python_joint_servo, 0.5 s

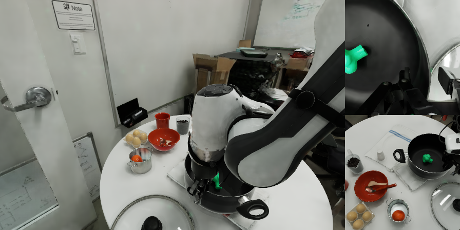R joints 27 45 -9 -111 4 155 20, 579 180 88, 1 -6 -100, 4 100 -6, 42. Camera 454 509 533, 51 -73 -46, -81 -58 1
arm.servo_j([0.468, 0.779, -0.154, -1.931, 0.069, 2.697, 0.341])
arm.gripper.move(0.042)

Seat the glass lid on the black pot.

arm.servo_j([0.467, 0.775, -0.150, -1.932, 0.074, 2.686, 0.338])
arm.gripper.move(0.043)
